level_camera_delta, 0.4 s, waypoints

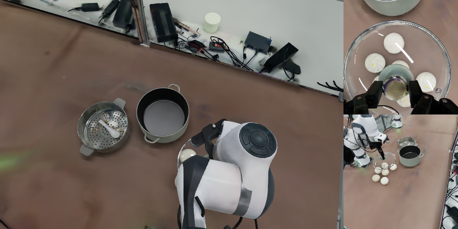R 135 711 89, -5 100 1, 85 4 52, 43. Camera 953, -1 93 36, 100 1 0

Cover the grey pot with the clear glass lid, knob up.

R403498650499503495460
